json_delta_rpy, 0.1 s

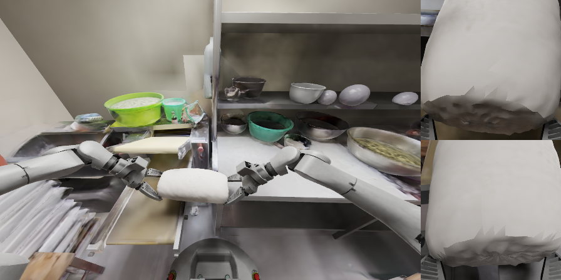R 391 -54 50, 6 66 -75, 100 -10 -1, 119. L 414 268 53, 7 -65 -76, -100 -8 -2, 119. Base. Camera 56 26 613, 81 0 -59, 0 -100 1

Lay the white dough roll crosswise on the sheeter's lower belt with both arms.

{"right": {"position": {"x": -0.2, "y": 5.5, "z": -0.6}, "rotation": {"roll": 0.1, "pitch": 0.0, "yaw": 0.3}, "grip": 0.97}, "left": {"position": {"x": -1.8, "y": 5.6, "z": -0.4}, "rotation": {"roll": -0.1, "pitch": 0.0, "yaw": 0.2}, "grip": 0.97}, "base": {"forward": -0.1, "left": 0.0, "turn_left": 0.0}}
